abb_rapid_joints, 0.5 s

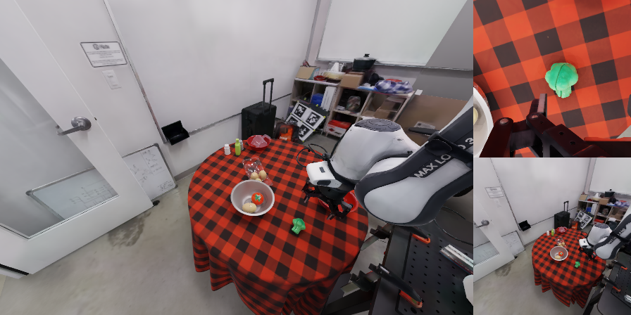R joints 18 14 -9 -157 14 175 -91, 404 43 150, 8 1 -100, -99 6 -8, 79. Camera 364 440 643, 59 -51 -63, -68 -73 -5
MoveAbsJ [18.2,14.1,-9.3,-156.7,13.6,174.7,-91.1], vmax, fine, tool0;
g_MoveTo 79.1;

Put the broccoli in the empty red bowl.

MoveAbsJ [12.9,23.0,-3.6,-151.2,13.2,178.6,-98.3], vmax, fine, tool0;
